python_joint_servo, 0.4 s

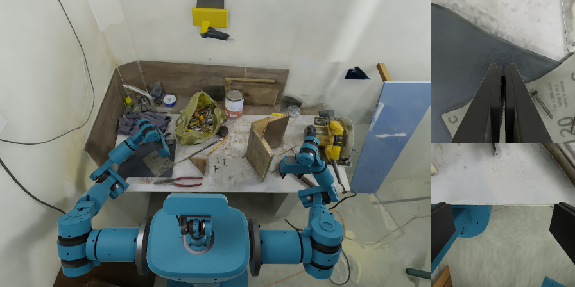R joints 147 -71 61 112 69 -141 -116, 379 -414 131, -1 2 -100, 1 -100 -2, 72. L joints -133 -82 140 -90 -42 98 13, 556 214 42, 8 -22 -97, -93 -37 0, 3. Camera -165 -50 1294, 53 0 -85, 1 -100 0
right.servo_j([2.568, -1.233, 1.060, 1.948, 1.201, -2.465, -2.017])
right.gripper.move(0.072)
left.servo_j([-2.326, -1.438, 2.438, -1.567, -0.742, 1.715, 0.235])
left.gripper.move(0.003)

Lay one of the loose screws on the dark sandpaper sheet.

left.servo_j([-2.307, -1.439, 2.443, -1.554, -0.727, 1.690, 0.247])
left.gripper.move(0.000)
